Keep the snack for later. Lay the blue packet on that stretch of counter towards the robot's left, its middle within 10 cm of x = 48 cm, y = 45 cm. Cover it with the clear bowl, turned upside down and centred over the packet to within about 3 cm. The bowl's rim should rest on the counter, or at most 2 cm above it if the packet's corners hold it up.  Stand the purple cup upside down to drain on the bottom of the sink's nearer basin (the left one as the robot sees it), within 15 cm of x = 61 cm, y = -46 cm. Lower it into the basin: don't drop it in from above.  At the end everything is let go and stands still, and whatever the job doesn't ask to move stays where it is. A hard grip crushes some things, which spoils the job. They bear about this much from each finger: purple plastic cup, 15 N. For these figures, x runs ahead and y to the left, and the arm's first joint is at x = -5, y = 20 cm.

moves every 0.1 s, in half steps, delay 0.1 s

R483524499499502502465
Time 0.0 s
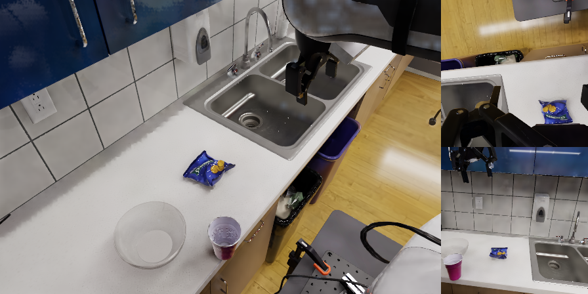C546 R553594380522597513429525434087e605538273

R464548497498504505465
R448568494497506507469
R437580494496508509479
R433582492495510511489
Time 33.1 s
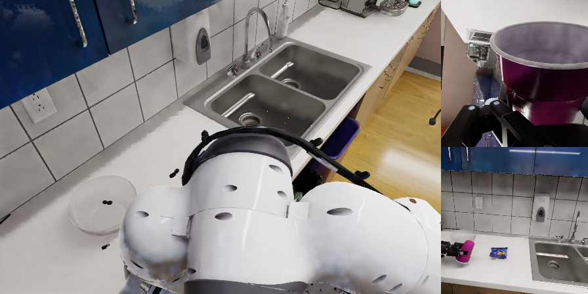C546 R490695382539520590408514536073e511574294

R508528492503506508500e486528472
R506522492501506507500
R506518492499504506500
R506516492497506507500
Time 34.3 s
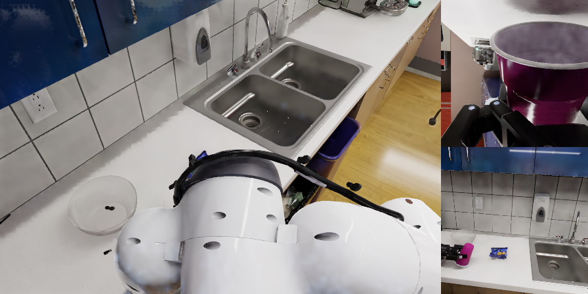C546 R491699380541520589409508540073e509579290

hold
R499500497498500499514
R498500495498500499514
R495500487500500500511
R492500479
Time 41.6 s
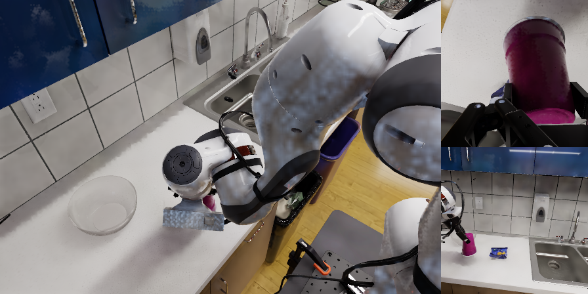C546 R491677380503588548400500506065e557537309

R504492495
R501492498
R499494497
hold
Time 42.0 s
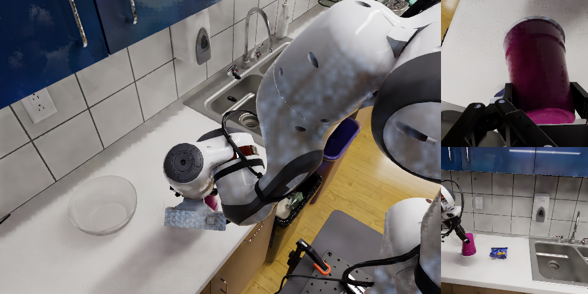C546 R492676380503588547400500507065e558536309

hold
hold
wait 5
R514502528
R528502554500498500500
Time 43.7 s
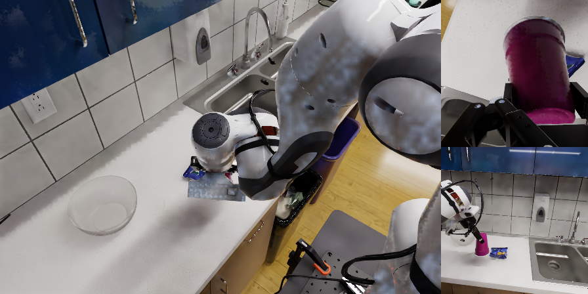C546 R505675397504589546400501507065e560537314

R531510593502490501500
R524512579501492503500
R527512582501492503500
R528514585501492503500
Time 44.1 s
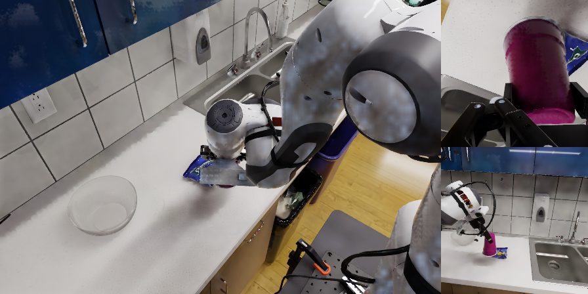C546 R510674408503589546400501504065e559538317

R532512595501492503500
R524512579501492503500
R523514580501492503500
R524514583501492503500
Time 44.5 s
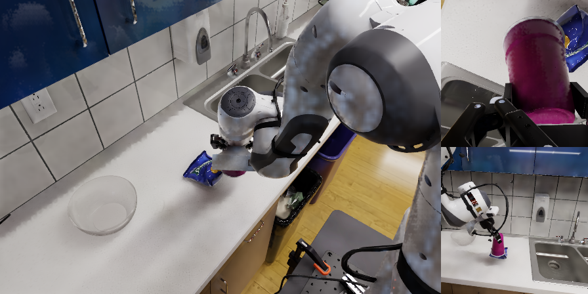C546 R516674419502589546400501503065e558540321

R529514592501492503500
R522514578503492503500
R523514580503492503500
R524516583501492503500
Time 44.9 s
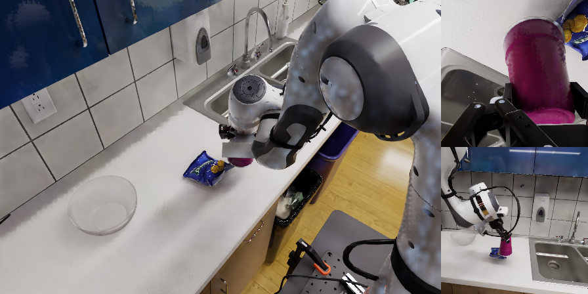C546 R522674429502589546400501501065e558542327

R528516594501490503500
R523514580503492503500
R526516584503492503500
R527516587503492503500
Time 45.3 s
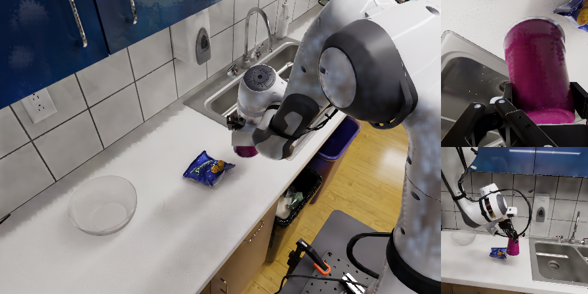C546 R528674439501589546400502499065e560544333

R529516596503492503500
R523516580503494503500
R526518584503494503500
R527518587501494503500
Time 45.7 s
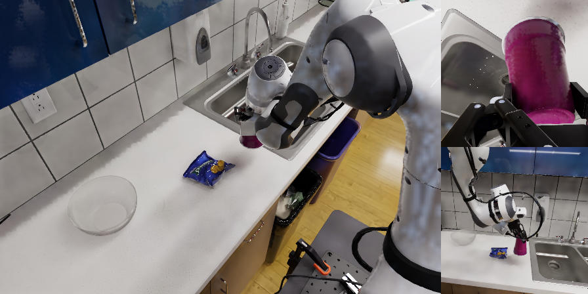C546 R533674449500589546400501497065e564547339

R534518596501492503500
R529518583501494503500
R534520585
R533520587
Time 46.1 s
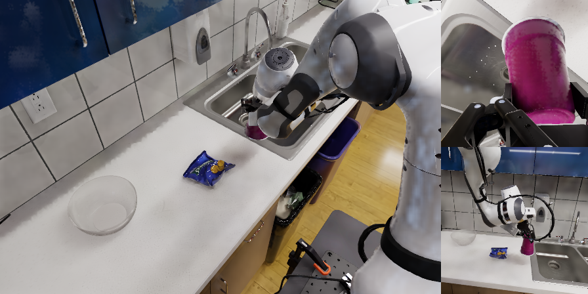C546 R538674460498588547400501494065e568550345

R536520595499496502500
R530520581
R532526586
R534532590499496502500
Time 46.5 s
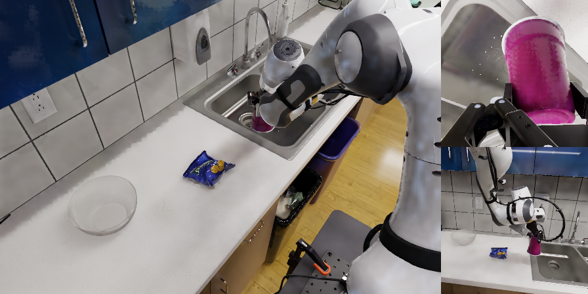C546 R544674470497588547400501493065e573554351

R539536599
R532534585
R534542585501496503500
R533550587
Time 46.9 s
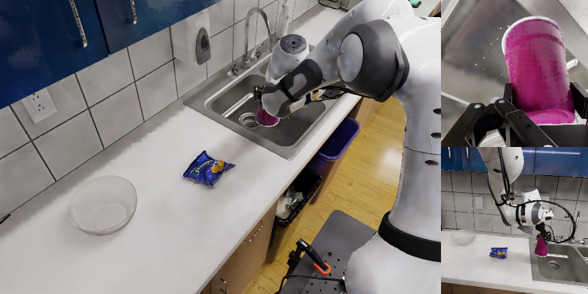C546 R549676480497589546400501492065e577560357

R537556593e522586563
R532550580e518576554
R532558580
R534566581
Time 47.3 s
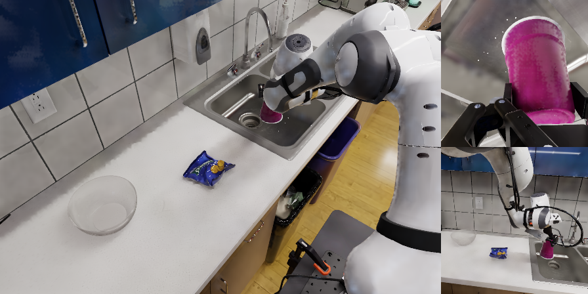C546 R554681489497589546400501490065e579568363

R538574587
R533564574
R529576568
R526588560
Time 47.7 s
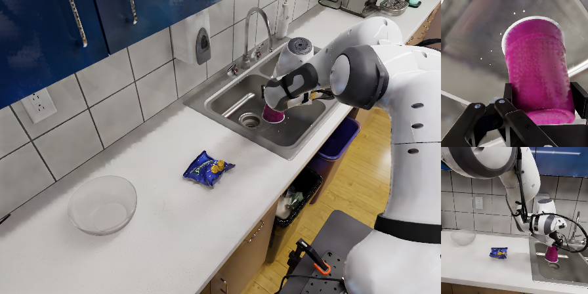C546 R558688497497589545401501490065e581578369

R527598558
R522584549
R519590541
R515596531
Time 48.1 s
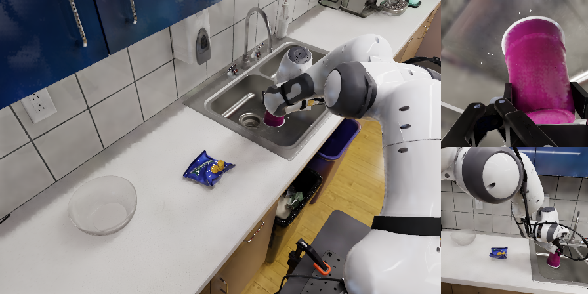C546 R560699502496589545401501490065e581589373

R513606525
R512590523
R509590524505500502500
R507584523507500503500
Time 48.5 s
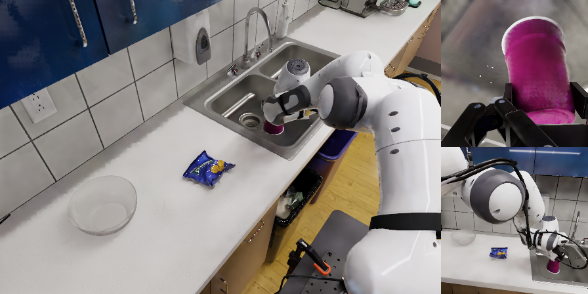C546 R561711503496590544401501490065e581599376

R505580522507500503500
R505574522507500503500
R505566522509500504500
R506552520509500504500
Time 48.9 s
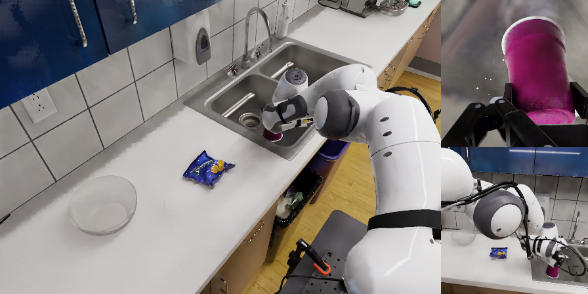C546 R561720503496590543401501489065e581607377

R506544520510500502500
R507538518508502501500
R508536517508502501500
R509536515508502501500
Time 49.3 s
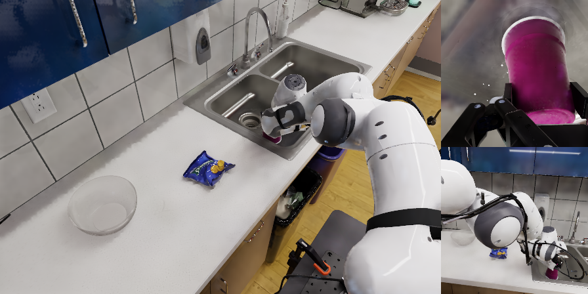C546 R561725504496590544401501489065e581612377

R511538514507502503500
R512538512507502503500
R512534512508500501500
R510526511508500501500
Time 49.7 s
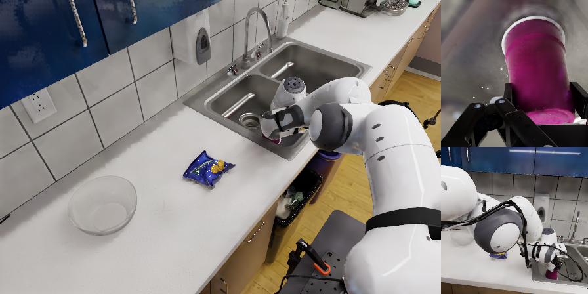C546 R561728504496590544401500489065e580615377

R510520513508500501500
R508516512507502503500
R509516510505502502500
R509518509505502502500
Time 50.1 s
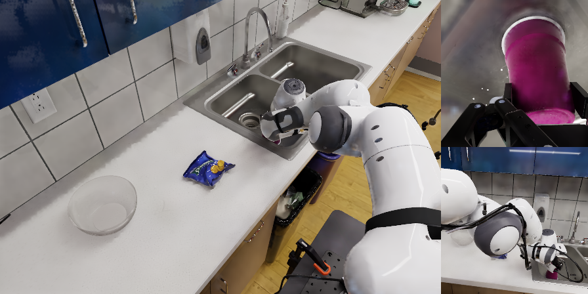C546 R561728505496590544401500489065e580617377

R508516508
R508512506
R509506504
R508504501
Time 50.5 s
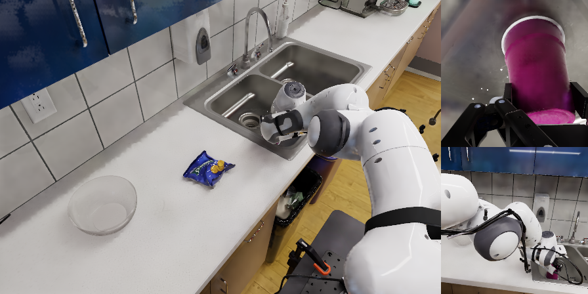C546 R561730506495588546401500490065e581620377

R505504498
R502504496
R500504496
R501504494
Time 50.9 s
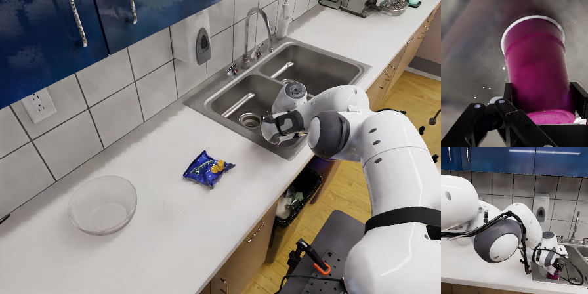C546 R562730506495588547400500490065e581621377

R500504496
R500504496
R500504496
R500504496
R500504496
R500504496
R500504496
R500504496
R500504496
R500502496
R500498496498500499522
R500496496498500499522
R499492497500500500519
R498484504502500501509
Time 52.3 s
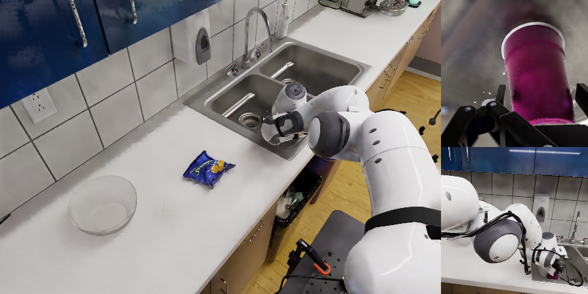C546 R562732505495589546400500490082e581621377

R499478508
R498476510
R498474510
R498474510
R498478510
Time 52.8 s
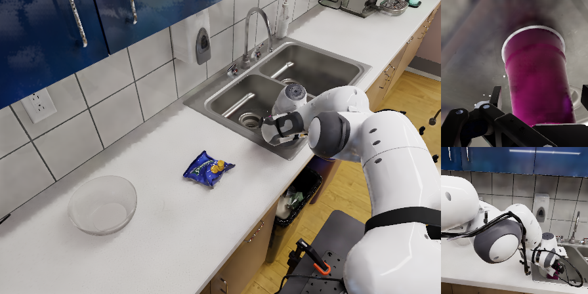C546 R562732505495589545400500490087e581621377

R498484505
R500492500
hold
R500502496
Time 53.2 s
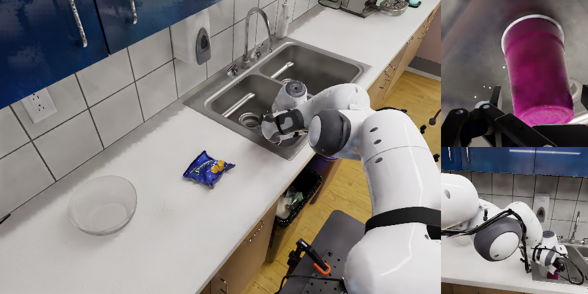C546 R562729506495588547400500490087e581619377

R500502496
hold
hold
hold
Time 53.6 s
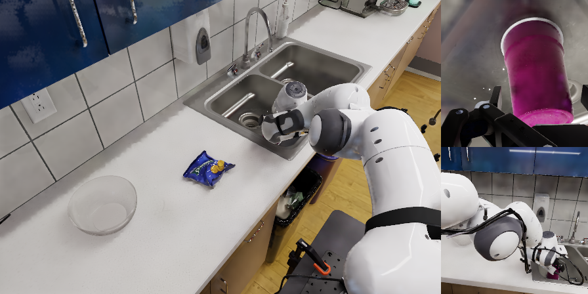C546 R562730506495588546401499490087e581619377

hold
hold
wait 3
R500458500
R500414500
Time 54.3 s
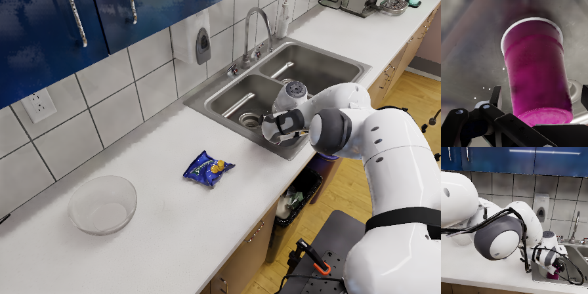C546 R562729506495588547401499490087e581617377

R492386474
R483372444
R467386407494504499500
R459404381490506498500
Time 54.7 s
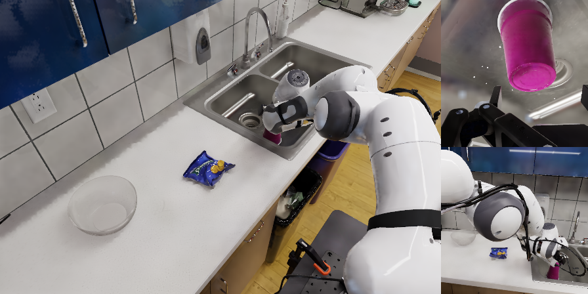C546 R559714505493587549401498489087e581604376

R452432378486512498500
R446452386482516496500
R444466400481520498500
R441476412479522497500
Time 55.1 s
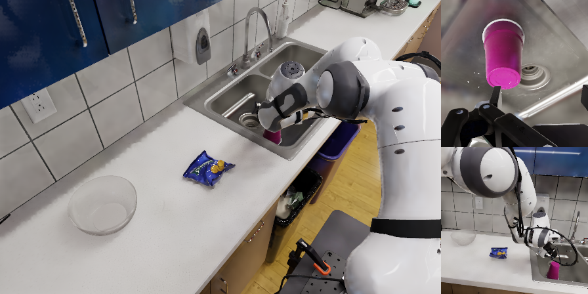C546 R550704491494590544400497493087e577585372

R438482422477526498500
R437484430477526498500
R432484437477528498500
R431486439478528501500
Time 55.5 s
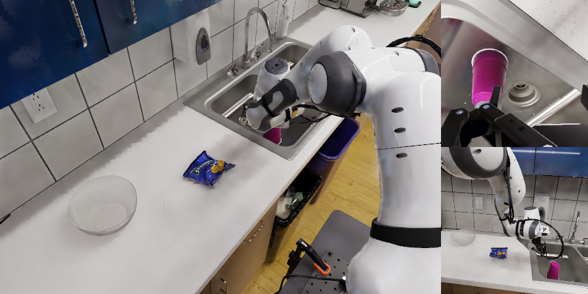C546 R540702479497594535400496503087e570577367

R431486443478528499500
R429486442478528499500
R428486441477528498500
R427486443478526501500
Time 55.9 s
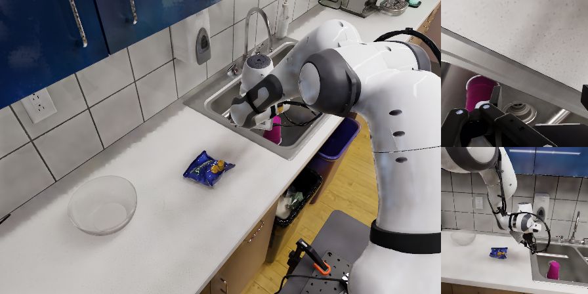C546 R529701470499597524401495515087e564573364

R426484445478526501500
R423484448478526501500
R425486453478526501500
R441488469485520500500
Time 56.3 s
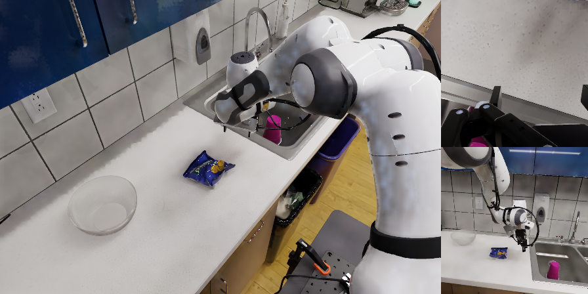C546 R519700460500599514404496527087e560571362

R448488479487518501500e469510495
R455490482487518499500
R458490486487516499500
R461490489490514498500
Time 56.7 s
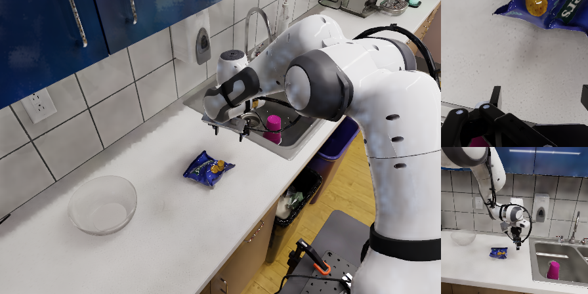C546 R512699454499600507406497534087e557571360

R466492493492512499500
R471494496494512499500
R474494499495510498500
R474494499495510498500
